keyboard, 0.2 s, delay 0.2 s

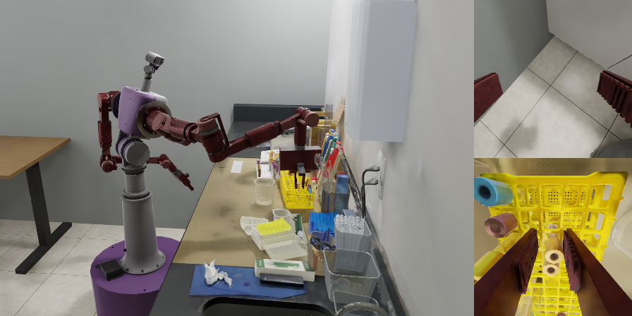R 252 681 1548, 3 100 2, -100 3 -2, 22. L -332 1160 2617, 48 81 33, 55 2 -84, 92. Base. Head -42 33. Camera 762, 0 34 94, 100 0 0

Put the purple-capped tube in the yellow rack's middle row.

R> a8 r29 w5 z6
